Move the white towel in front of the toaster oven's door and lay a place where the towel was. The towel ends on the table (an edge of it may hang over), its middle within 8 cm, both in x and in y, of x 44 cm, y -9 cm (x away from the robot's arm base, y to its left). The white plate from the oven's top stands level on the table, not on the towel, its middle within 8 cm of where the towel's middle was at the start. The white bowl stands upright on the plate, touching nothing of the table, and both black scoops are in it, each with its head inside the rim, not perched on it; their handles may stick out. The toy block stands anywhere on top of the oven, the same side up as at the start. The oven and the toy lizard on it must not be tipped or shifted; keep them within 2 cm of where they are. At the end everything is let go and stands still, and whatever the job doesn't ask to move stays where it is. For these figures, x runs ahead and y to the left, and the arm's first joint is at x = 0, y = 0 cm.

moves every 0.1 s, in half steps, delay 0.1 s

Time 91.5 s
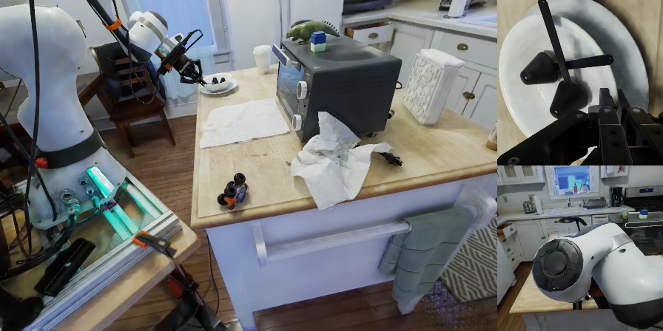C537 R444586519560580506421560491006e389456429

R501500503500500500517
R501502503500500500515
R501502503500498500505
hold
hold
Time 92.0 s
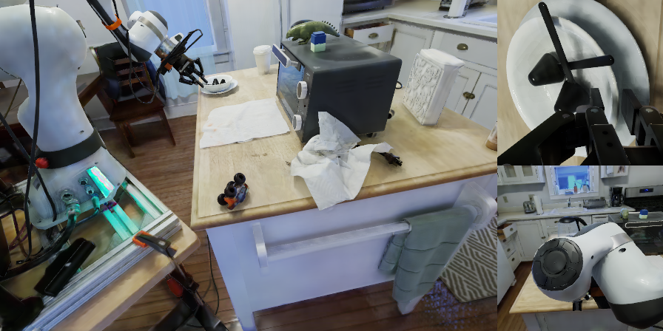C537 R444586519560580506421560491022e389456429

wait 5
R493496502
R489488500
R477464500
R465440498501500503500
R468412495497502518522
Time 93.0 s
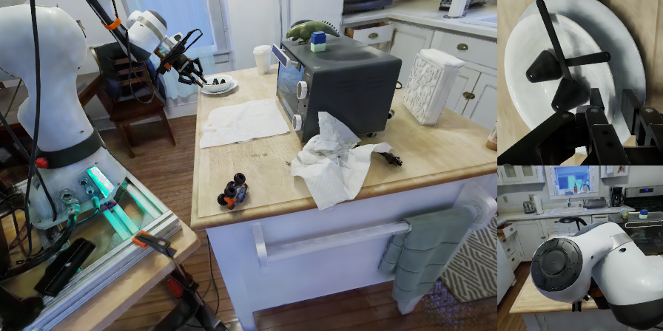C537 R442585520560580507420560491022e389455428

R473394488496502535522
R483396483494502540531
R495404479494502538521
R498432478496502528515
R491460479496502522505
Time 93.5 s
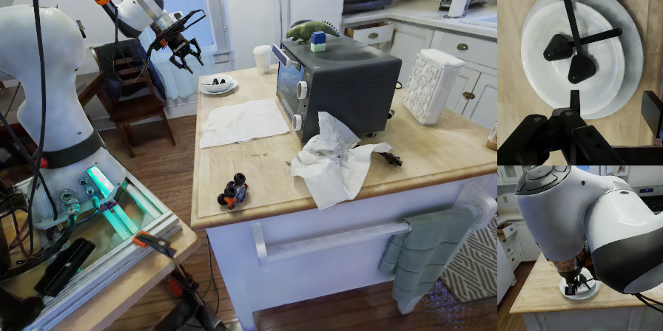C537 R440568521544590506411544490056e395447420

R485486482495500513500
R485500484495502509500
R487506484496502505500
R490504488
R492504488
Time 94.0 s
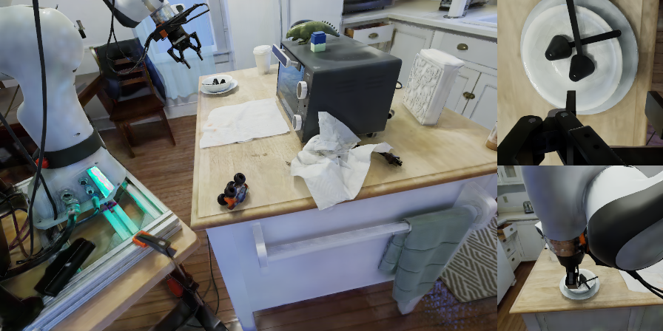C537 R439564520538592505408539489060e397444416

R493502489
R495500490
R496498492
R498498495
R499496497
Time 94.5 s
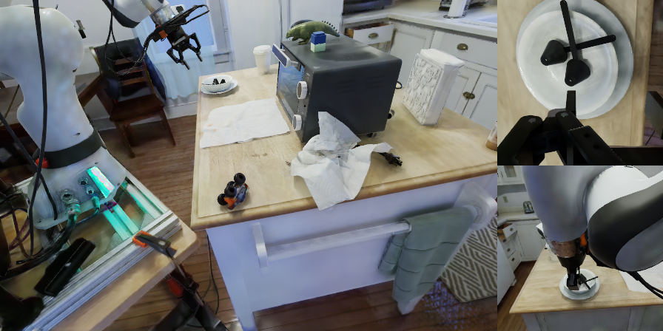C537 R438565519537593504408537490060e397444416

hold
hold
hold
hold
hold
